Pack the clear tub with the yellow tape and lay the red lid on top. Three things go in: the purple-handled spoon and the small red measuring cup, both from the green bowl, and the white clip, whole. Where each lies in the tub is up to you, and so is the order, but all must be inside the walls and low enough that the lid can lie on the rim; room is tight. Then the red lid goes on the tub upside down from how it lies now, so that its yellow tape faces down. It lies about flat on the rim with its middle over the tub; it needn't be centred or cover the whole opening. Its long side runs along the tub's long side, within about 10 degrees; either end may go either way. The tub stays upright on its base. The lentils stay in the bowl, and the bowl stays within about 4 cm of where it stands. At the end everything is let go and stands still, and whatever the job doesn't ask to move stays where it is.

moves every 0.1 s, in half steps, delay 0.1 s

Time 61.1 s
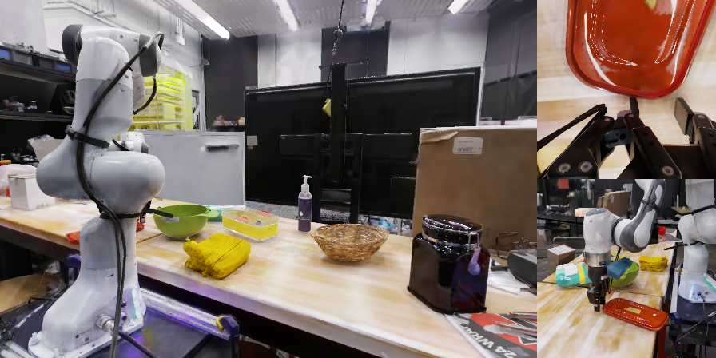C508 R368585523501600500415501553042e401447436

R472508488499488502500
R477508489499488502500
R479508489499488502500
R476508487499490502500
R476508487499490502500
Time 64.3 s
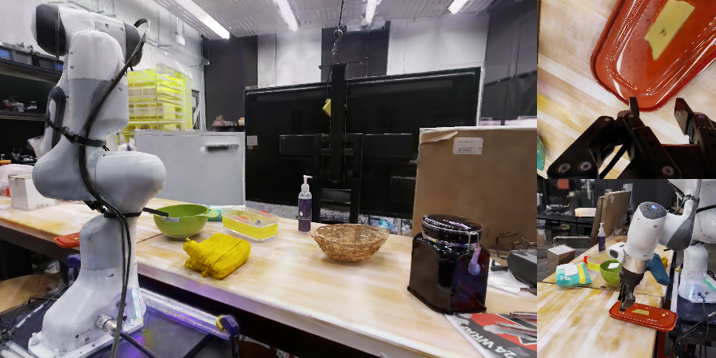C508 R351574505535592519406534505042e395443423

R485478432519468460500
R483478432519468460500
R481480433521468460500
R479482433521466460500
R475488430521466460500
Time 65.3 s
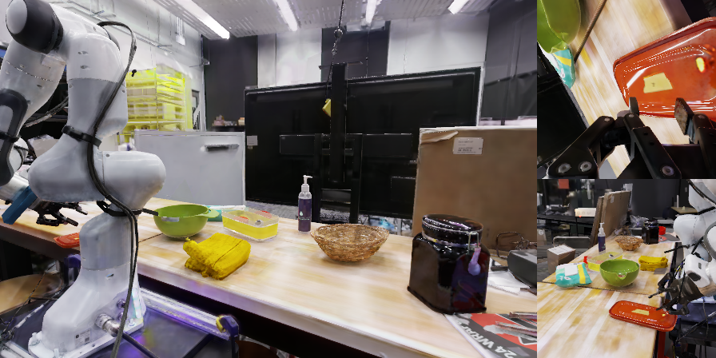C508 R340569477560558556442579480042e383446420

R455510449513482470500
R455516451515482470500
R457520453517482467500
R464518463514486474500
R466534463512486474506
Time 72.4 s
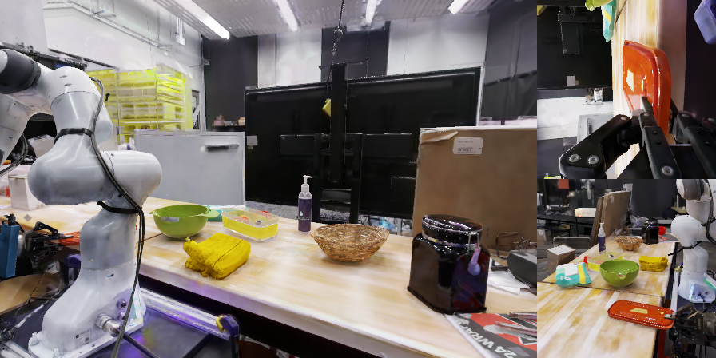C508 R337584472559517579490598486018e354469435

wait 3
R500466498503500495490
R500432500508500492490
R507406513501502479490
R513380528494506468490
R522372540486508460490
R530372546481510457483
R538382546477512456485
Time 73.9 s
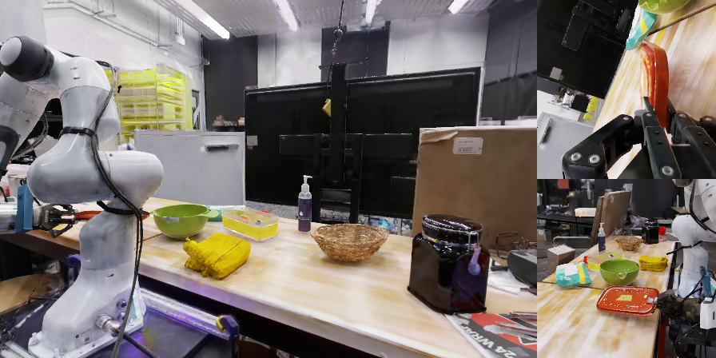C508 R343567487570516569524586456014e365460436

R551392533474512461490
R556392536472514462490
R562392534470516462490
R564394534468516463490
R570394532467516465490
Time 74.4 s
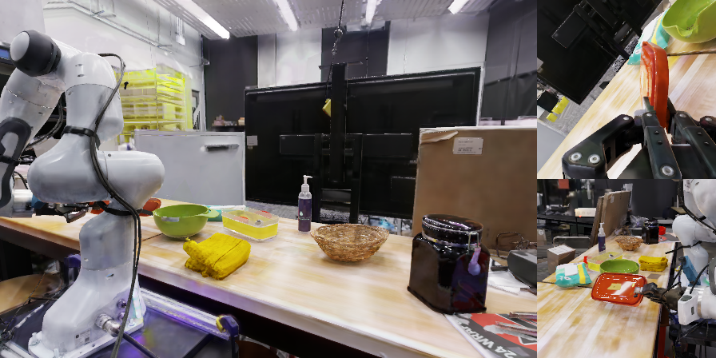C508 R351558496578517561537566434014e372456436

R574396531467516465490
R577398530465516467490
R581400529465518467490
R585404528464518470490
R587406526462520472490
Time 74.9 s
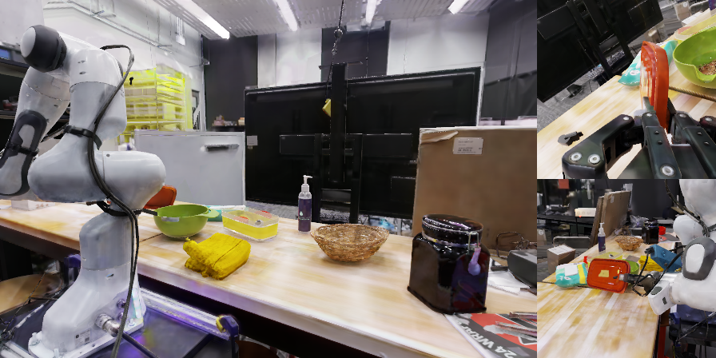C508 R363550506585517550541537417014e379453436

R588408524461520475490
R590408521461520475490
R568420508475516481490
R567422504475516481490
R571424505471516482490
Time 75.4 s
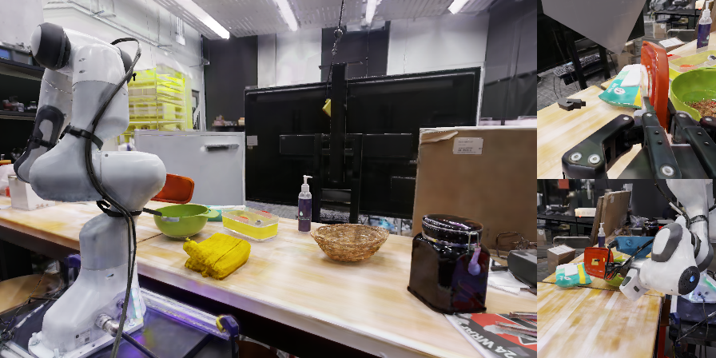C508 R378543515591519537536507407014e385451436

R559428498478514485490
R568428502474516486490
R575426504470518485490
R561430497476516487490
R568432500472518488490
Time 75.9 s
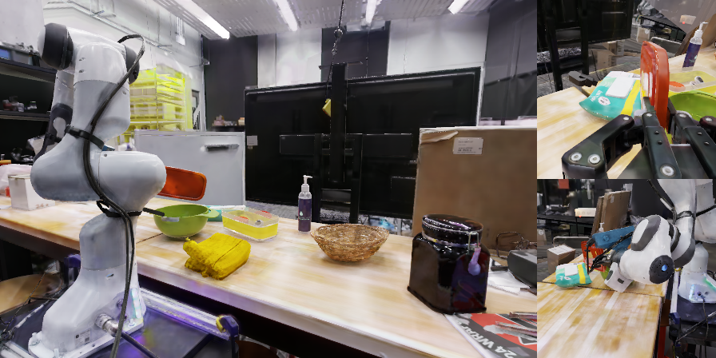C508 R389540521594520527530487405014e388450437

R574432498468520487490
R560436492475516490490
R566436494471518491490
R573436494467520492490
R557438490473518492490
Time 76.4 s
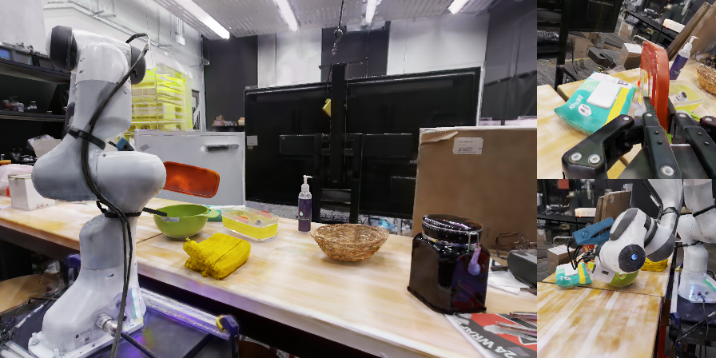C508 R401537526596522516523466409014e392450439

R564440492471520493490
R568444493466522494490
R577448494458524496490
R583452494454528499490
R583458494453528501490
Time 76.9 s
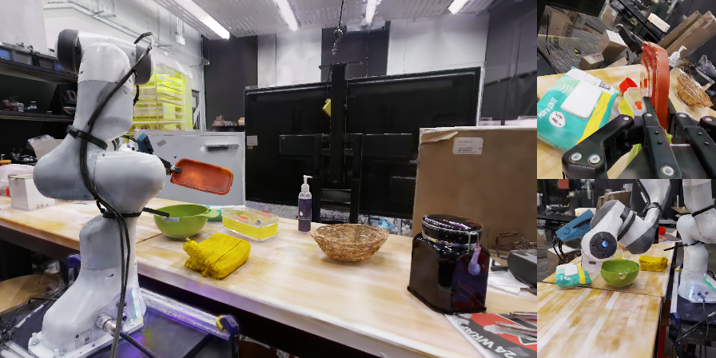C508 R416533530597525502516445418014e396451442

R578462491453530501490
R573466488451530504490
R568468483452530506490
R563470478452532508490
R557472474453532510490
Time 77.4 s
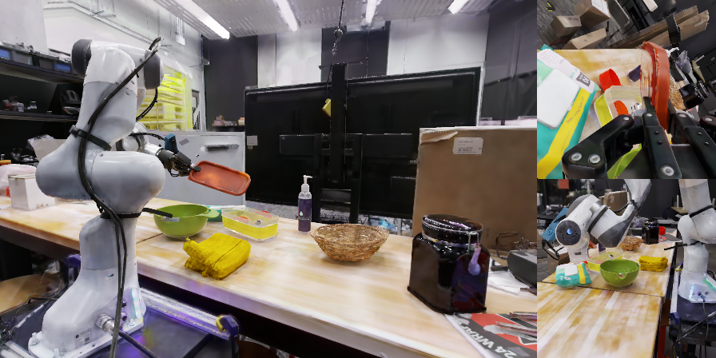C508 R433534533594530482512424436014e400454448

R552476469453532511490
R548478468455530511490
R539480466458530512490
R532480463462528511490
R531484459461530516490
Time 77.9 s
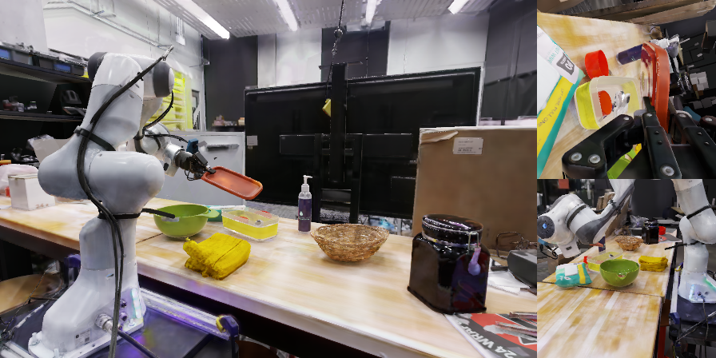C508 R447538532586534463516412456014e405459455

R535488456460532520490
R533496457462532522490
R527500458465530519490
R515498461471526515490
R496496466477520508490
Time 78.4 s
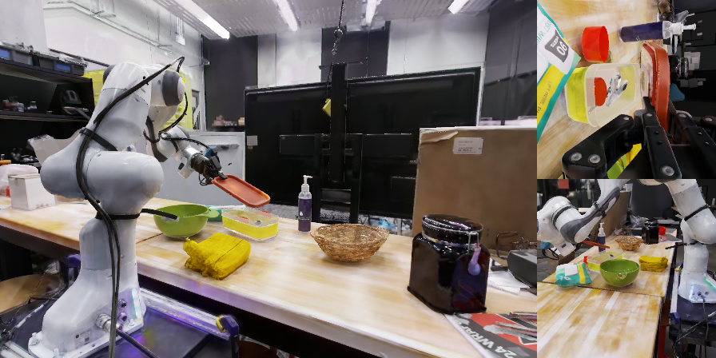C508 R458544529575539446526408470014e410464461

R482490469482514502490
R472484470487512497490
R470480470488510495490
R470476470488510495490
R472476472490510494490
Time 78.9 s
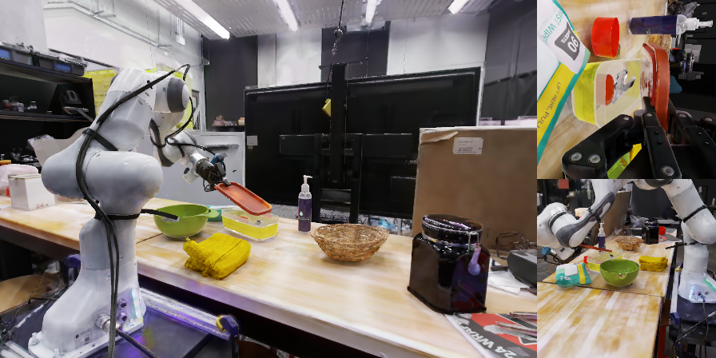C508 R459550529572539443528408473014e412468465

R472476472491510496490
R472480472493510496490
R472478472493510496490
R473478474493510496490
R473476474493510496490
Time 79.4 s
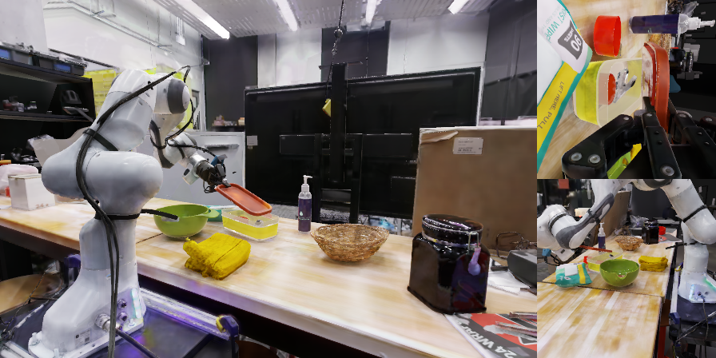C508 R459551529572538442528408474014e412468465

R473476474493510496490
R473476474493510496490
R473474474493510496490
R475474473493510496490
R480474478495508495490
R490476486496504493490
R498482490499502494490
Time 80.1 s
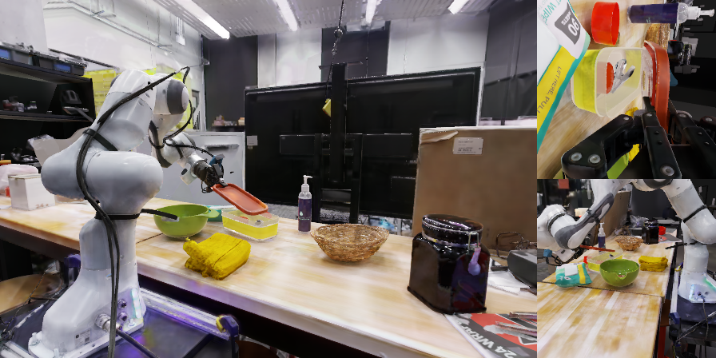C508 R456549526570536439527407476014e411469466

R503488495
R505492497
R506494499
R506496499
R506496499
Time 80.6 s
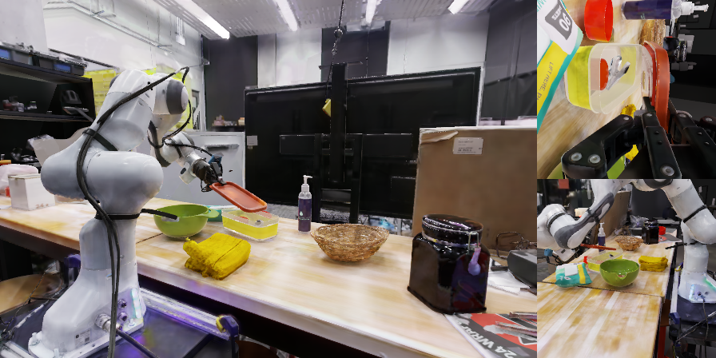C508 R456548526570535438525406476014e411469466

R506496499
R504498499
R504498501
R504498499
hold
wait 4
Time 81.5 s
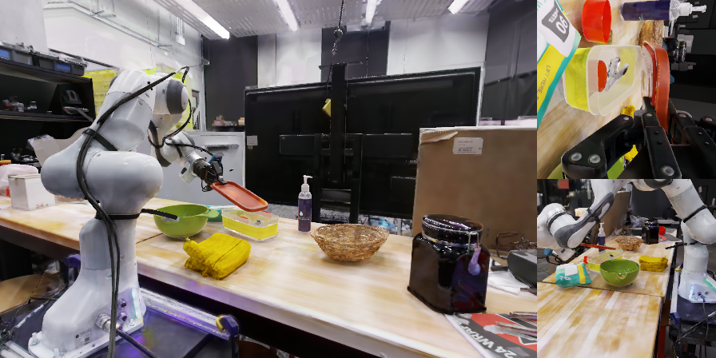C508 R456547525570535438525406476014e411468465

hold
hold
hold
R499502504
R499502504
